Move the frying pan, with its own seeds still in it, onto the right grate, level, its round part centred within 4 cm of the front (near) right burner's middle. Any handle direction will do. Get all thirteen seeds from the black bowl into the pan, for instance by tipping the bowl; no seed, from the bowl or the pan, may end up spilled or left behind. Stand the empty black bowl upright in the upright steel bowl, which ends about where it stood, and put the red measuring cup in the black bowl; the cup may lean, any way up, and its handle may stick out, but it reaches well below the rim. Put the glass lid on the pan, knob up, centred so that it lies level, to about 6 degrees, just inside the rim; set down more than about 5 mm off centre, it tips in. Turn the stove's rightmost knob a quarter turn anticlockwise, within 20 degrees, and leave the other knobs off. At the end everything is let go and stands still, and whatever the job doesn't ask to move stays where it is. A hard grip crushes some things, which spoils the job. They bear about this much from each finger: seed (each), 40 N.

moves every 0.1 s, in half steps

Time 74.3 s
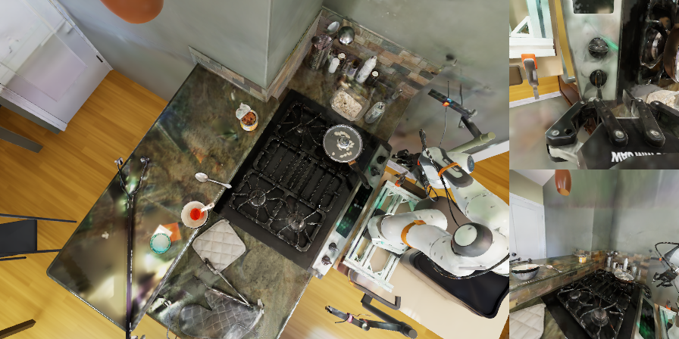C577 R678868351456586528429448548040e680738246

hold
hold
hold
hold
hold
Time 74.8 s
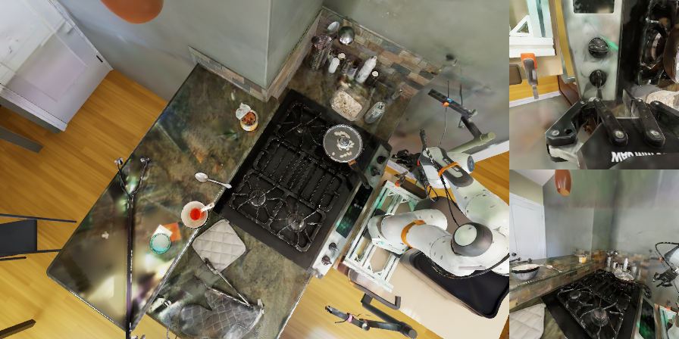C577 R678868351456585528429448547040e680738246

hold
hold
hold
hold
hold
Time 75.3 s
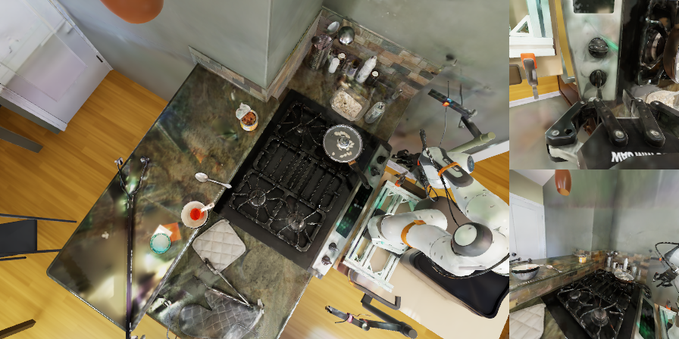C577 R678868351456585528429448547040e680738246

hold
hold
hold
hold
